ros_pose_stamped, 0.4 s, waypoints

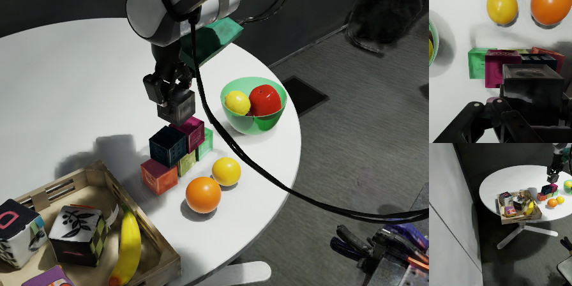R 651 -100 179, 0 0 -100, 2 100 0, 52. Camera 121 525 824, 42 -60 -68, -82 -57 0
pose: {position: {x: 0.6514, y: -0.1001, z: 0.1792}, orientation: {x: -0.010, y: -1.000, z: -0.001, w: 0.001}}
gripper: {position: 0.0523}

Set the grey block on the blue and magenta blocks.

pose: {position: {x: 0.6602, y: -0.1011, z: 0.1508}, orientation: {x: -0.008, y: -1.000, z: 0.001, w: 0.002}}
gripper: {position: 0.0144}
